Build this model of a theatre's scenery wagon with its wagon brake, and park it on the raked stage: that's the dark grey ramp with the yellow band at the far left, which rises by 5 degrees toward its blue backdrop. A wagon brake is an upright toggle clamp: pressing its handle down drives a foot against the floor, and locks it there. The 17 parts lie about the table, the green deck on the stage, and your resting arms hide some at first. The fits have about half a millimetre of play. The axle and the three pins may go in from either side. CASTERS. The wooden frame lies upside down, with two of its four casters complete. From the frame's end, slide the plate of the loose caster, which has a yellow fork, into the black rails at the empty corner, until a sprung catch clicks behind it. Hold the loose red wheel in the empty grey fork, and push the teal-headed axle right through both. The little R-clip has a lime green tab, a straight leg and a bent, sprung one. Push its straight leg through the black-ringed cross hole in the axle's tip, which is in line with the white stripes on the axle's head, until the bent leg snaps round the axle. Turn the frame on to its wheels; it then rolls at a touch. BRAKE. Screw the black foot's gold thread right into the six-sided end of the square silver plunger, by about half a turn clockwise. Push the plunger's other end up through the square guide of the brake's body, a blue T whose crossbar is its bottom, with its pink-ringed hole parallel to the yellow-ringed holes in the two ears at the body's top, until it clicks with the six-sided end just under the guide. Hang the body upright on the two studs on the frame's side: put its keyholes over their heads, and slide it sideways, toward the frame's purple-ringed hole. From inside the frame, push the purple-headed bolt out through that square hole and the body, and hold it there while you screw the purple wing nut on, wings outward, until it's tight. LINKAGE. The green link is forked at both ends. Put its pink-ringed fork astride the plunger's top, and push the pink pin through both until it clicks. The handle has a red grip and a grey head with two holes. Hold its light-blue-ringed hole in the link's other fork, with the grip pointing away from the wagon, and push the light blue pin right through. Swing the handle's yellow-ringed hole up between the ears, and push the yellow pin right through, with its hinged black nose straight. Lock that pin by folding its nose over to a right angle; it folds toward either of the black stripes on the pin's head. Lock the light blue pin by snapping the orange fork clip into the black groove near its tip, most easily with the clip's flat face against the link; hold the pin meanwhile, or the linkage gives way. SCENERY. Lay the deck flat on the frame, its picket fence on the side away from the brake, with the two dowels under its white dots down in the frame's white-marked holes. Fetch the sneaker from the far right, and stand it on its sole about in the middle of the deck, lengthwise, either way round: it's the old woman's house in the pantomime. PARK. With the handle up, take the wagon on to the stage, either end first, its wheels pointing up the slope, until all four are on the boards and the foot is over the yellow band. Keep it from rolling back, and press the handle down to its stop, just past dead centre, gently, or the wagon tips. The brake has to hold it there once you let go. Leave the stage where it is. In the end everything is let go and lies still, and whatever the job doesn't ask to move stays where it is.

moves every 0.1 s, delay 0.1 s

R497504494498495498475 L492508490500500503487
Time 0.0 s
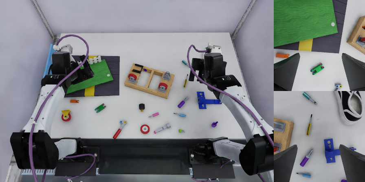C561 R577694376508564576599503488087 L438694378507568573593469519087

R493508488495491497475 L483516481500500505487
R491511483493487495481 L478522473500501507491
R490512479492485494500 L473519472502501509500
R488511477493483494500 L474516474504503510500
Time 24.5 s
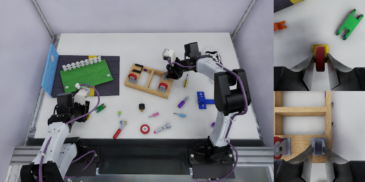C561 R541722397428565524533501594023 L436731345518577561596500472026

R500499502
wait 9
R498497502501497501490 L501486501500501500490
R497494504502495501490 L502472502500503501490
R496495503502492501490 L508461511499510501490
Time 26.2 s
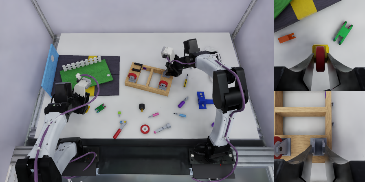C561 R540720400427565522527497596023 L438720351522579557593501463026

R493501490498484503490 L528471529499529501490
R493501489498484503490 L530468537501531500490
R495502487497487503490 L524475526501524499490
R495502485496487503490 L526480524501525499490
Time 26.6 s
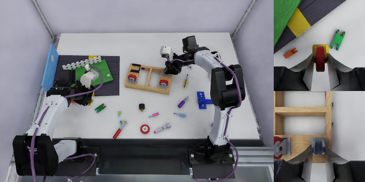C561 R539720402426565515516496599023 L444714362532582548582502443026

R494503485496486503490 L528483524500526499490
R495503486496488504490 L526484521500523499490
R495505484496487503490 L529485526501524498490
R496507482494488502490 L531487525501525497490
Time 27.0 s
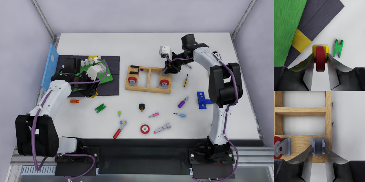C561 R538720402425566510509495599023 L449712368538583541572502430026

R497507482494489502490 L528488522501522497490
R497507483494492502490 L532491525501523496490
R498507482495494502490 L534493524501525496490
R499506483495495502490 L532492522501522496490
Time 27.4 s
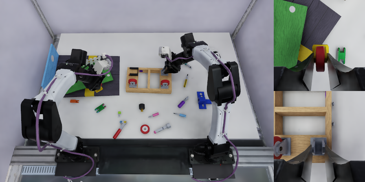C561 R538720402425566505503496600023 L455711376544583534559501419026

R498506484495495502490 L535495524501524495490
R498506485495496502490 L537498521501524495490
R499506486495497502490 L535497519501523494490
R499505489496498502490 L539502519501523494490
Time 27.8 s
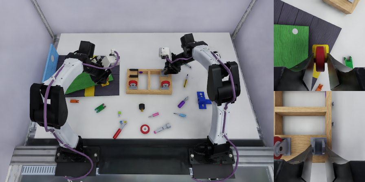C561 R538721400425566502500498600023 L464713386551582524541501409026

R498503492497499502490 L540504517500524493490
R498502494497499502490 L538503517500522493490
R499502496 L537504515500522493490
R499501497 L533504509500519493490
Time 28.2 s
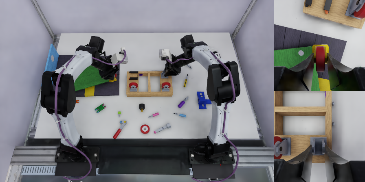C561 R538722398424565499499499600023 L472717392556582516526501404026

L531501506500518493490
L528500504500516493490
L525499503499514493490
L521497501499512493490
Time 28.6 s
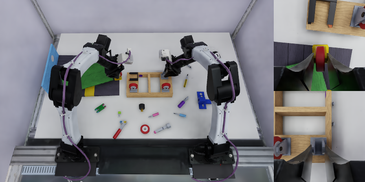C561 R538722398424565498498501600023 L478720396558581509514501401026

L519497499499510494490
L519496497498509494490
L519496497498508494490
L520496498498508494490
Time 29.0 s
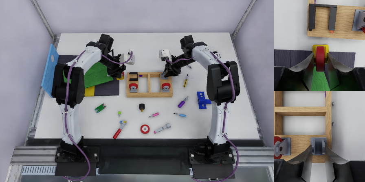C561 R538722398424565498498501600023 L481722398560580506508502400026

L518497498499507494490
L516496497498507495490
L514494497499506495490
L512492498499505495490
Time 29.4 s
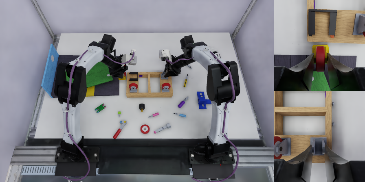C561 R538722398424565498498501600023 L483723398560580504506501400026

L511492496499505495490
L511492496499505495490
L510492496499505495490
L509493496499504495490
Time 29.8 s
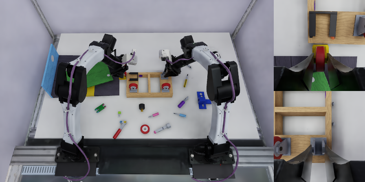C561 R538722397424565498498501600023 L484723398561579504505501400026

L507496496498503496490
L505498497498502497490
L502500498
hold
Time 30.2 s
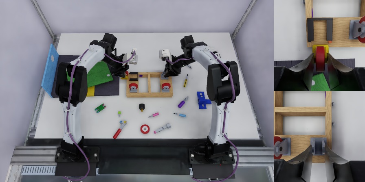C561 R538722398424565498498501600023 L487721398564576501501500400026

L498501500
L498501500
L498501501
L498501501
L498501501
L498501501
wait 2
L499502501
L500503502500500500490
L503503502
L506503502
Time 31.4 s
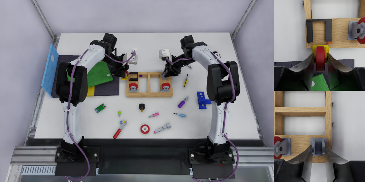C561 R538722398424564498498501600023 L487721397565576500501500400026

L510501502
L512500503
L513499503501500499490
L512499503
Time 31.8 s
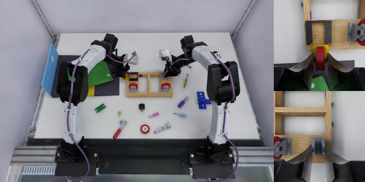C561 R538722398424564498498501600023 L488722397564576500500500400026

L511498502500499498490
L511498501
L511497501500500497490
L512497500500500497490
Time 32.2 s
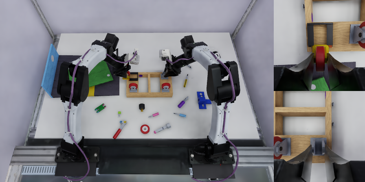C561 R538722398423564498498501600023 L488722398565576500500500400026

L512496500500500497490
L513496500500501496490
L514496499499501496490
L515495499499501496490
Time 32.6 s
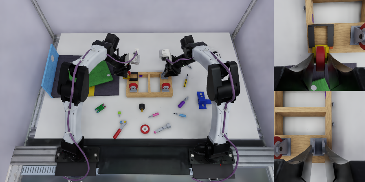C561 R538722398423564498498501600023 L489722398565576501500501400026

L518495499499501496490
L521495498499501496490
L524495498500501496490
L527495498500501496490
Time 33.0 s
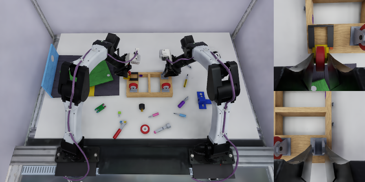C561 R538722398423564498499501600023 L490722398565576500500500400026

L528495498500501496490
L525495499500500496490
L523495499500500496490
L522495499500500496490
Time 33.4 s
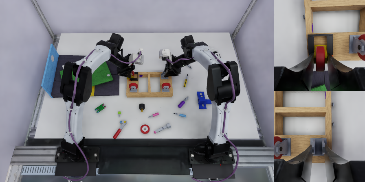C561 R538722398423564498498501600023 L495722398565576500499501400026

L520495499500500496490
L520495500
L519496500500500498490
L517496500
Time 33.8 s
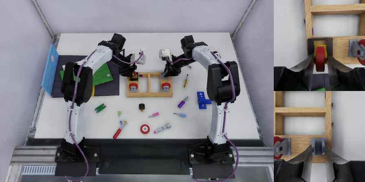C561 R538722398423564498498501600023 L497722398566575500499501400026

L515496500500500499490
L509498500499499500490
L505499500499498502490
L503499500
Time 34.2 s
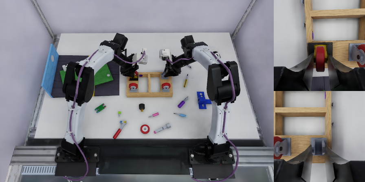C561 R538722398423564498499501600023 L499722398566575500499500400026

hold
hold
hold
hold
hold
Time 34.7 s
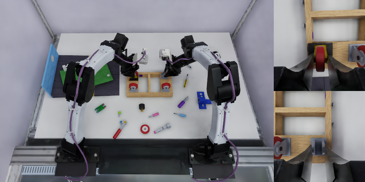C561 R538722398423564498499501600023 L499722398565576500500500400026

hold
hold
hold
hold
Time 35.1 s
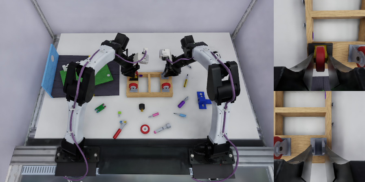C561 R538722398423564498499501600023 L499722398564577500501499400026

hold
L501499500500500499525
L501499500500500499525
L500499500500500499523
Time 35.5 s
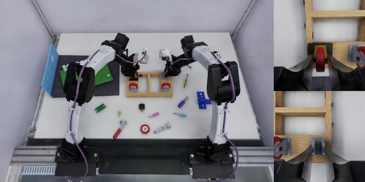C561 R538722398423564498499501600023 L499722398564577500501499400038

hold
L498500502
L499500501
hold
L498497501
L496495501
L490483500
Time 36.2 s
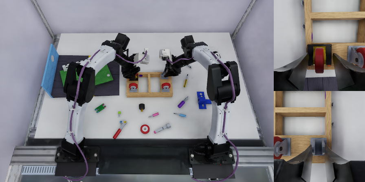C561 R538722398423564498499501600023 L500722398564577500501499400051

L483471500
L474462501
L469455500
R501500500501501500490 L462458495503500496516
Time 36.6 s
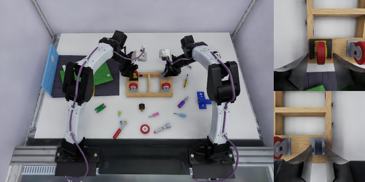C561 R538722398423564498499501600023 L496718399564577499503497400051

R501500500501502500490 L457461490503499493516
R501501499501503500490 L454465486503498491511
L464476486502499493500
R502500498500504499490 L466483486502500492500
